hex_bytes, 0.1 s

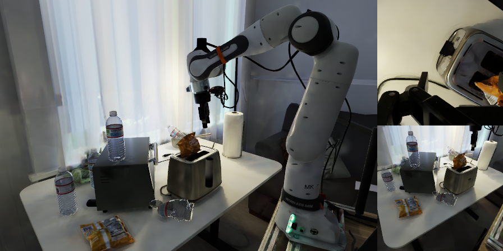R 87 277 1024, 17 98 -4, -22 0 -98, 88. Camera 567, 0 26 97, 100 0 0

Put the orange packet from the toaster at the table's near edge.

7A88747A18167D4705033
